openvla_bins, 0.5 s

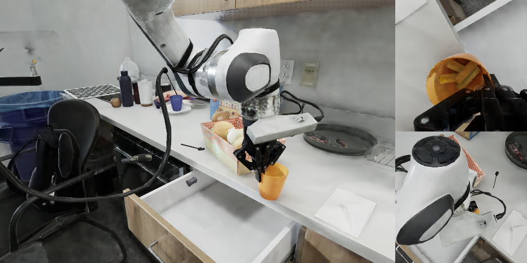R 158 113 604, 11 92 38, -97 19 -18, 4. Camera 589, -1 -93 -36

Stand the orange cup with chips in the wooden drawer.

127 125 125 128 128 128 0
